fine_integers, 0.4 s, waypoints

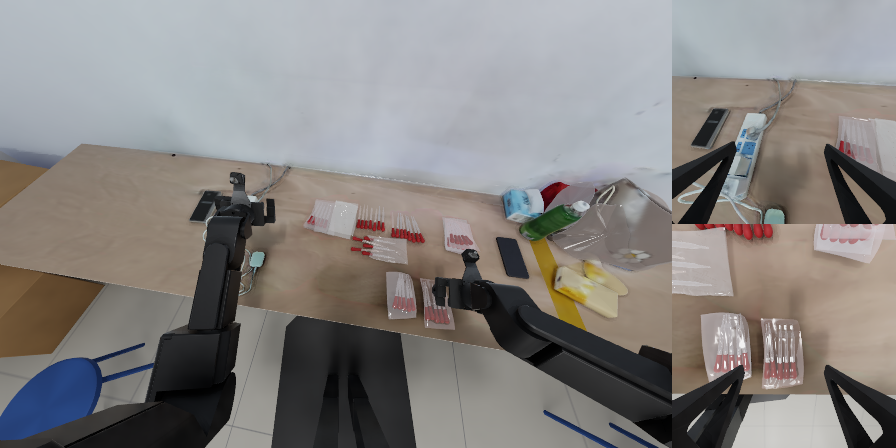R 315 -289 102, 24 -5 -97, -12 -99 2, 92. L 552 276 199, 84 9 -53, 3 -99 -13, 99. Base. Camera 219 25 647, 50 1 -87, 1 -100 -1
31522,-28945,10233,30787,-1806,3834,9158,55216,27555,19935,-26441,578,-14466,9890,0,0,0

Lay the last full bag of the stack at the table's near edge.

31382,-28562,14195,30589,-1623,5791,9434,55218,27555,19943,-26425,579,-14495,9892,0,0,1
